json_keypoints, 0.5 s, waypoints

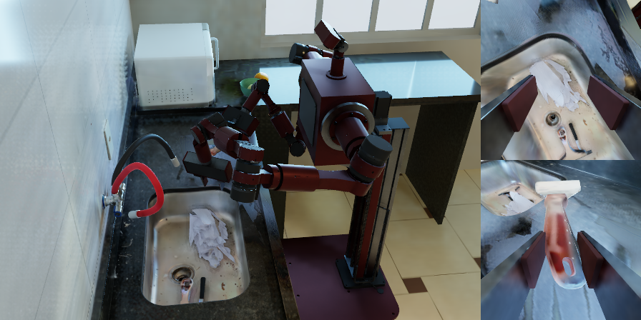R 377 -193 239, 61 50 -62, 63 -77 0, 33. L 441 120 264, -17 -33 -93, -88 47 -1, 58. Camera 502 1559 1351, -9 -82 -56, -99 11 0
{"right": {"points": [304.1, -253.3, 312.5, 360.5, -172.9, 238.7, 393.8, -213.6, 238.6]}, "left": {"points": [461.5, 159.4, 375.2, 406.7, 137.9, 263.6, 475.7, 101.5, 264.0]}}

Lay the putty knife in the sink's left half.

{"right": {"points": [291.5, -179.7, 317.7, 355.1, -109.3, 243.7, 368.5, -124.2, 243.7]}, "left": {"points": [460.2, 9.7, 393.2, 400.5, 4.7, 281.3, 462.2, -50.7, 281.6]}}
